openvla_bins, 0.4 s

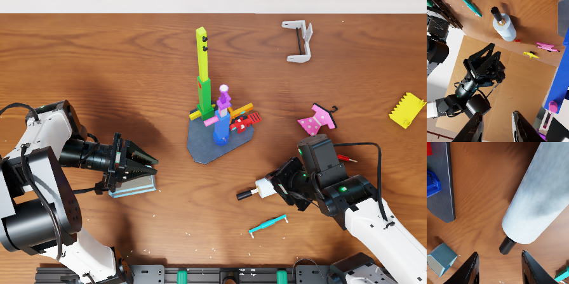R 140 92 831, -45 3 89, 56 79 25, 30. L -134 52 776, 93 19 31, -5 -78 62, 21. Camera 909, 0 -33 -94

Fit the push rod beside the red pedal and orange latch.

135 160 126 92 172 139 81 128 128 128 128 128 128 58
